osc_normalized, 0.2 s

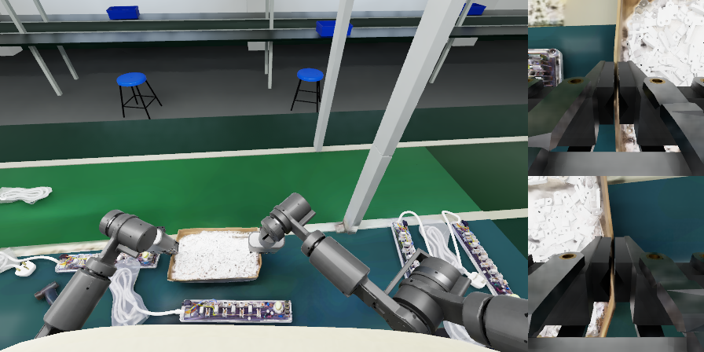R 549 7 80, 37 8 -93, 4 -100 -7, 3. L 544 311 74, 33 -5 -94, 5 -100 7, 3. Base. Camera 117 -1 852, 72 0 -70, 1 -100 1

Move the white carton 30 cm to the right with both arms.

[0.033, -0.266, 0.021, 0.000, -0.004, -0.002, 1.00, 0.031, -0.266, 0.020, 0.002, 0.002, 0.005, 1.00, 0.000, 0.000, 0.000]
